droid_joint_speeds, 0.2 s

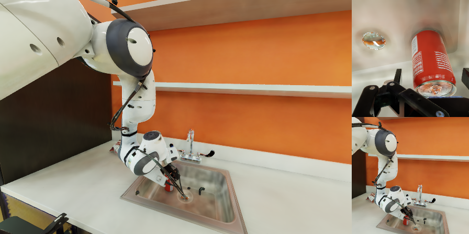R joints -20 46 7 -129 11 203 -15, 585 -157 -38, 45 -12 -88, 25 97 0, 88. Camera 18 -328 420, 95 26 -16, 27 -96 5

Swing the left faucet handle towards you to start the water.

[0.13, -0.59, -0.02, -0.33, 0.17, -0.32, 0.18, 0.01]
